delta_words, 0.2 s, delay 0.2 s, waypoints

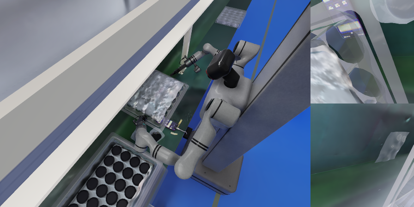R 124 864 904, -80 51 -32, -6 -60 -80, 0. L -93 863 519, -11 62 78, -76 45 -46, 0. Camera 1006, 0 81 59, 100 0 0

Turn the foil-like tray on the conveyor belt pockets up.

R right 74 up 53 near 55 tipaway 21 ccw 24 tipleft 16 L right 79 up 55 near 37 cw 34 tipleft 27
